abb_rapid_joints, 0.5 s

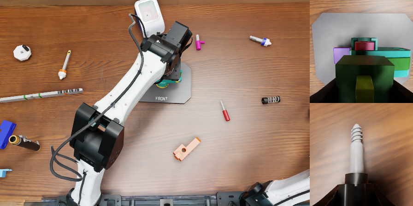R joints -49 113 59 -3 -14 -20, 329 -562 15, 54 -25 -80, -42 -91 0, 31. L joints -33 122 110 -64 -8 -30, 406 10 122, 25 -1 -97, -6 -100 0, 46. Camera 49 44 896, 31 -1 -95, -2 -100 0
T_ROB_R: MoveAbsJ [-49.3,113.0,59.2,-3.3,-14.2,-20.1], vmax, fine, tool0;
T_ROB_R: g_MoveTo 30.9;
T_ROB_L: MoveAbsJ [-32.6,122.4,109.5,-64.3,-7.5,-29.8], vmax, fine, tool0;
T_ROB_L: g_MoveTo 45.6;

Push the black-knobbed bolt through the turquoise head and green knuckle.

T_ROB_R: MoveAbsJ [-45.3,107.2,59.8,-8.5,-13.3,-15.9], vmax, fine, tool0;
T_ROB_R: g_MoveTo 0.0;
T_ROB_L: MoveAbsJ [-33.0,122.6,109.2,-64.1,-7.6,-30.3], vmax, fine, tool0;
T_ROB_L: g_MoveTo 0.0;
